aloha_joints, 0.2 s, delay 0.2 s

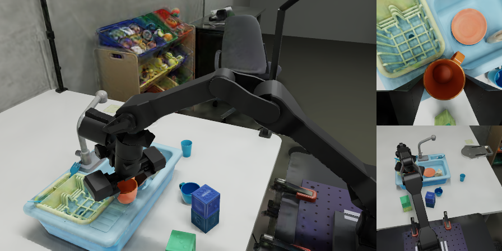R joints 9 144 118 -49 9 32, 538 54 135, 27 -12 -96, -42 -91 0, 53. Camera 174 500 637, 35 -79 -50, -92 -40 0
[0.151, 2.522, 2.061, -0.858, 0.165, 0.561, 0.61]

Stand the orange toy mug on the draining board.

[0.151, 2.522, 2.050, -0.848, 0.165, 0.561, 0.54]
